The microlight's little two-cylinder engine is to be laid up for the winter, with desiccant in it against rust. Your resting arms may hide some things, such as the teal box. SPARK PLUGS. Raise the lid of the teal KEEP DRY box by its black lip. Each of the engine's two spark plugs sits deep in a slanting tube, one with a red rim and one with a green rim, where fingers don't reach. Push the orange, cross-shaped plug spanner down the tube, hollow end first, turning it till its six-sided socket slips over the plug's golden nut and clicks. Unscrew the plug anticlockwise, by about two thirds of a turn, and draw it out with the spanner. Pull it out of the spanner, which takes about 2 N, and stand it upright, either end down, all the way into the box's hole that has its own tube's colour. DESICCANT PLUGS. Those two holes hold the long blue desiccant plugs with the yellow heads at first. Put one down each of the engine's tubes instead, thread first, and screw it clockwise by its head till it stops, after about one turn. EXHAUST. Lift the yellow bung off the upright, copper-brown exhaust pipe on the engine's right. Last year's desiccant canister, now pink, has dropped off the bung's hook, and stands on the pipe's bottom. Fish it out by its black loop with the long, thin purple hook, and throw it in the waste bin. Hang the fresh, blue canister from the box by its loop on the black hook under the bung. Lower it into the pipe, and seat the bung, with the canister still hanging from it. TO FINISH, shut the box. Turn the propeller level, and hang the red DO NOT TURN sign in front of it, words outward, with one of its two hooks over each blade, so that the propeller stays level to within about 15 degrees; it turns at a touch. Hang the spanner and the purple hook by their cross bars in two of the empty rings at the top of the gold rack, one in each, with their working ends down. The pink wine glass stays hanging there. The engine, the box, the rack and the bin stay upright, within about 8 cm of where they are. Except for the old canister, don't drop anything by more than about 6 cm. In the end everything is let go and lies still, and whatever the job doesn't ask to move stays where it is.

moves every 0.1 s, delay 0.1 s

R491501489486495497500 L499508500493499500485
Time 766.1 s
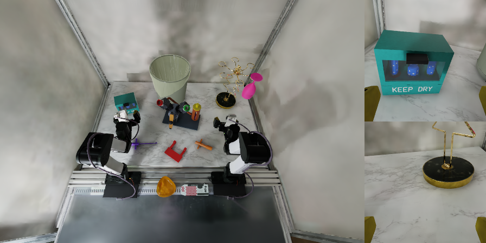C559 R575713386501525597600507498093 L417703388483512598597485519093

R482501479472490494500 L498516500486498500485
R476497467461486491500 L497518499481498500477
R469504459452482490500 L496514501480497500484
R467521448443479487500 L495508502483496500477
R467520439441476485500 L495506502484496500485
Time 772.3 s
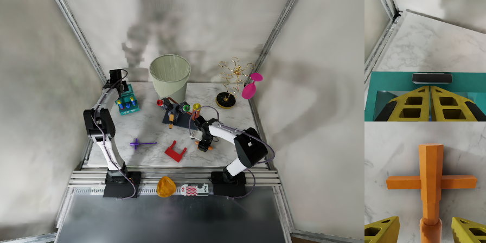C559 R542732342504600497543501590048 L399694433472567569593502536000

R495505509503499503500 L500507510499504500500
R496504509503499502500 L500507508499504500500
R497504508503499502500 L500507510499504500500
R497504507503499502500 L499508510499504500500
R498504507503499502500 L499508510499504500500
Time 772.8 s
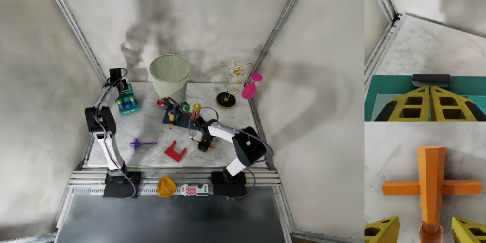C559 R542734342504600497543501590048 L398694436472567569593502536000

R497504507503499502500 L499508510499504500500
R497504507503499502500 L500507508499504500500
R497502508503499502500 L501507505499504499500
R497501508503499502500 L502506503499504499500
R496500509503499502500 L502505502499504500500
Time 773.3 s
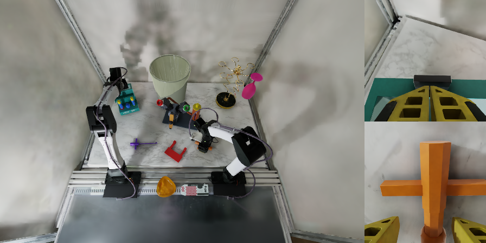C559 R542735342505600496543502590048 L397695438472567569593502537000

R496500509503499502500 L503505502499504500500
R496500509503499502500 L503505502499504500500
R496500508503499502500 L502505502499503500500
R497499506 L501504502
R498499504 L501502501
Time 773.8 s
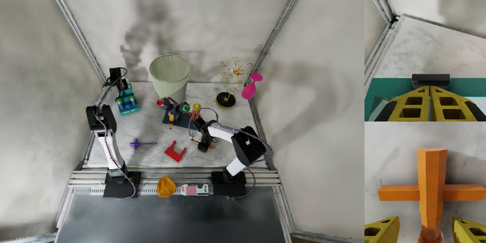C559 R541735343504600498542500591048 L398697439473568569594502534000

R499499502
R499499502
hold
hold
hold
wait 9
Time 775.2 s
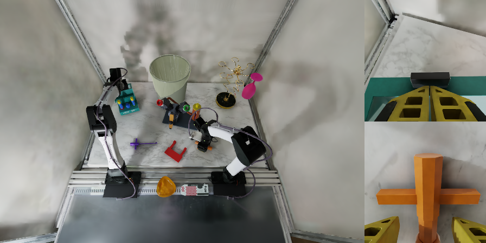C559 R541735344503600499541500591048 L398697439474568569594503534000

hold
R501500499500500500460
R500500499500500500460
R501500499500500500472
R501500499500500500485
R501500499500500500485
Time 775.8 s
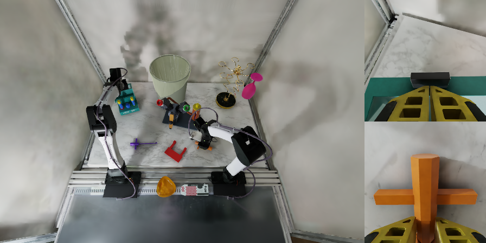C559 R541735344503600499541500591015 L398697439474568569594503534000

R500500499500500500485
R503488495498500499490 L506489481499500499500
R506476491496500498490 L513479461498499499500
R508464491496501497490 L525472442496501495500
R509457490497501496490 L535467431495502491500
R507455497503500496490 L547468433496506484514
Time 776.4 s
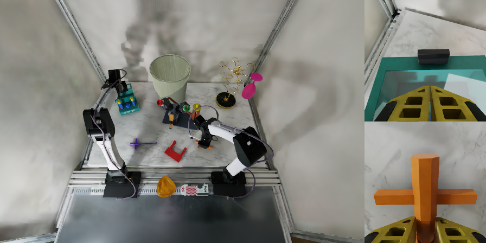C559 R541728344504600498542500591015 L401690427475568569594500533000

R505457502507500496490 L553476434494508478509
R497456510516498497490 L555487435491510474540
R488455516524496498490 L556494434489510471539
R477453515531492500490 L558498432487511470525
R471452516535490501490 L559496431486511469500
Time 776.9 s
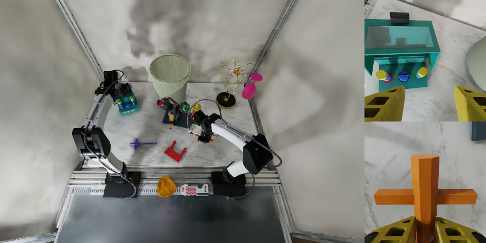C559 R537713348505598518535481592016 L419677407502571570594474523049

R465450518539490504490 L559493431485511469500
R460447522542491508490 L559492431483511469500
R457444523544493512490 L558492431481510469500
R456442522544495515490 L558493431480510469500
R458443519543497516490 L556492431478510470500
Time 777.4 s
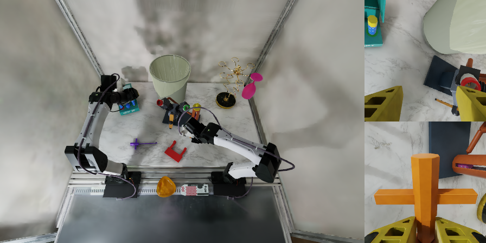C559 R524698351494583555520447582016 L437669390533571563584448515049

R459442516542498517490 L555490431477510471500
R460440514540499519490 L554488432476510472500
R461437512539500521490 L553486434475510472500
R461434511538502525490 L553481436475510473500
R461432510536503529490 L552478438475510473500
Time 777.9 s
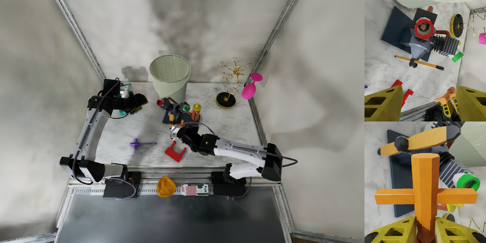C559 R508685354478551583522420555016 L456662371562565544565426518049

R459444508529503529490 L548481438478512479500
R457458506523503528490 L543485439482514484500
R470472503515502522490 L527492453486510490500
R485478500510502517490 L513499468488506495500
R497477499507502514490 L503505481490502498500
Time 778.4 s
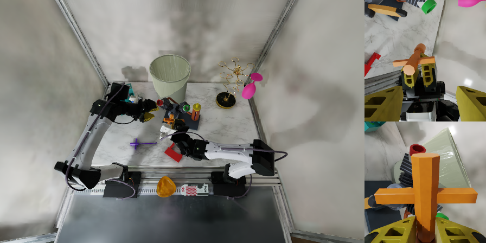C559 R493674357470522593539414533016 L473654354580555525551417521049

R499480498506502512490 L501507484491502499500
R499485497504501509490 L501507484492502499500
R499488497503501508490 L501507485492502499500
R499491497503501507490 L500507486493502500500
R500492499502501506490 L500505489495501500500
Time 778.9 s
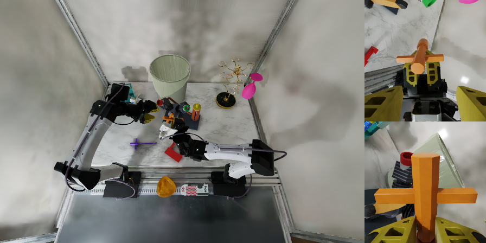C559 R493671357470516594545416528016 L473655352581555522550417525049

R500494499501500504490 L500502493
R500496500 L500501496
R500497500
hold
hold
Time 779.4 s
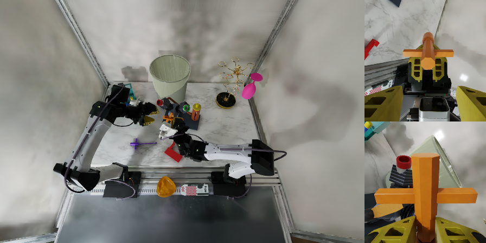C559 R493669357470513595549417527016 L473655350581556519550418528050

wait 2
L507505504
L514510506502501500500
L518512509
L517509515505499499500
L514505519506497499500
L512504519506497499500
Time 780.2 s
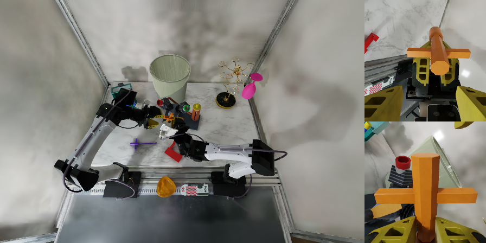C559 R493669357470513595549417527016 L479661348582556513551419528050

L511503519506496500500
L509504518505496500500
L509504518505496501500
L508505518505497501500
L509505517504497501500
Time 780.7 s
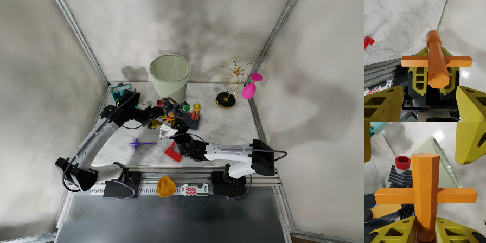C559 R493669357470513595549417527016 L482662349582555515550418527050

L507505517504497501500
L505504516504497501500
L503503516504497500500
L502502515504497500500
L502502514503497501500
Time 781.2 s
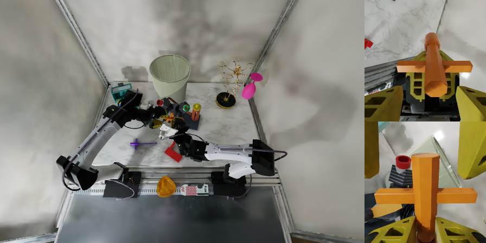C559 R493669357470513595549417527016 L484663350582555515550418527050

L502501514503497501500
L502500512503497501500
L501498508503498500500
L500496504
L500497502
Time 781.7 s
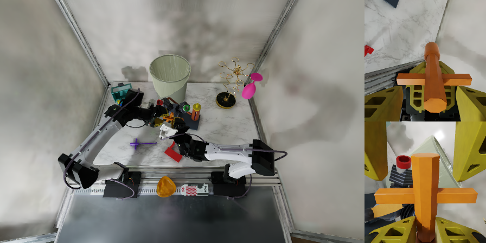C559 R493669357470513594549417527016 L484664353581555518550418526050

L500498500
hold
hold
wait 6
L500499499500500500460
L500499500500500500460
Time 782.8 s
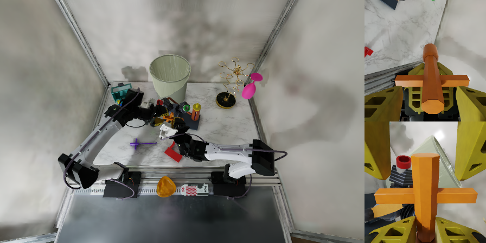C559 R493669357470513594549417527016 L484664353581555519550417526040

L500499500500500500470
L500499499500500500483
L500499499500500500483
L500499499500500500483
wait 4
R499499500500500500525
R499499500500500500525
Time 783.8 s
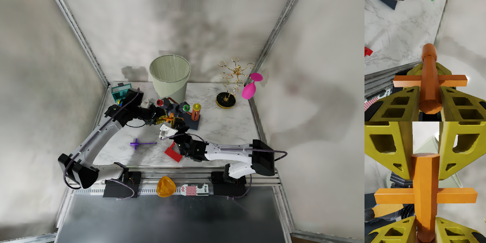C559 R493669357470513594549417527019 L484664353581555519550417526018

R500500500500500500520
hold
R500503500
R500503500
R508503488500502499500
R515504475499504498500
R521506464496505503500
R526512461493505506500
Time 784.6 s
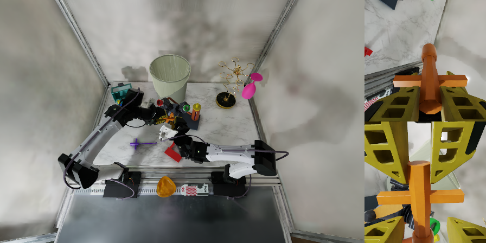C559 R493665350468512594553420528039 L484664353581555519550417526018

R528515471490505512500
R527515478489504516500
R528513489487505520516 L491502502509504505490
R527512495486505523516 L482503505518508509490
R527512501485506525508 L476504507527512513490
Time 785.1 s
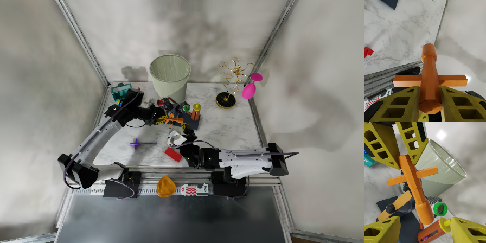C559 R500663341465514593571440536050 L484664353581556519552417523018

R526514503485506525500 L471505510532514515490
R524516504484504525500 L472504510532514515490
R523516505484504525500 L473503510531513515490
R522516505484504525500 L474502510529513514490
R520516504484503525500 L474502510529512514490
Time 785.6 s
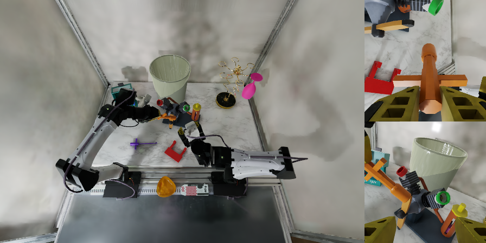C559 R510659343465515592591480538054 L474664356576559528564424488018

R520517504483502525500 L474503511528512514490
R519518504483502525500 L475503511528512513490
R518517503483502525500 L475505510527512514490
R516518502483501524500 L476508509526512514490
R516519502483501524500 L477510509525512514490
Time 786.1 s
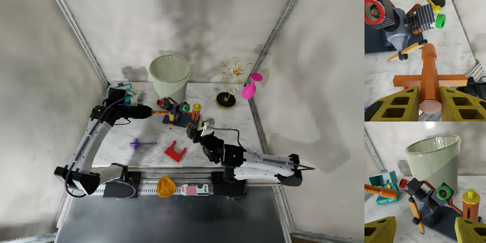C559 R520656345462516591590530532054 L464661361571558541571446455018

R515519502483500525500 L477512509525512513490
R514518502482500525500 L478511510525512513490
R513518502482499525500 L479508510527513512490
R511517501482498525500 L481504511528514512490
R510517500482497526500 L481503511529515511490
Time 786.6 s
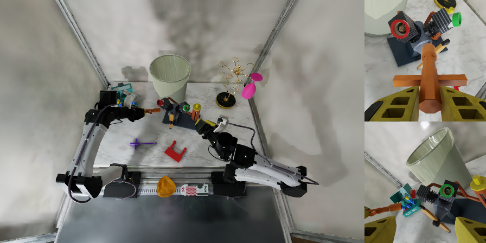C559 R528654346460514590572565522054 L454663363566557550573469438018

R508517500481496526500 L480501515529513511490
R506518499480495526500 L479499518530511511490
R505516499480494527500 L480503522525506510490
R504515498480493528500 L481508524520501508490
R517513504485500523500 L498517519511503504490
